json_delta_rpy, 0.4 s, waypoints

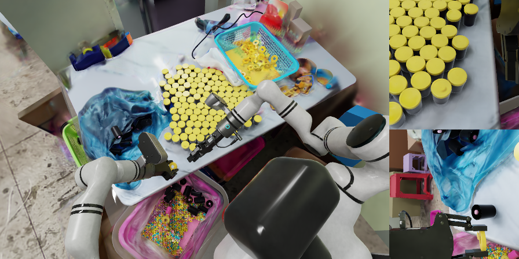R 307 -72 132, 15 81 -57, -10 -56 -82, 26. L 347 -3 93, -9 -54 -84, -98 18 -1, 33. Camera 127 98 838, 32 -31 -89, -70 -72 0

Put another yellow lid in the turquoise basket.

{"right": {"position": {"x": 35.3, "y": 44.1, "z": -33.5}, "rotation": {"roll": -0.1, "pitch": 0.5, "yaw": 0.4}}, "left": {"position": {"x": 0.0, "y": 0.1, "z": -0.2}, "rotation": {"roll": 0.0, "pitch": -0.1, "yaw": 0.0}, "grip": 0.34}}
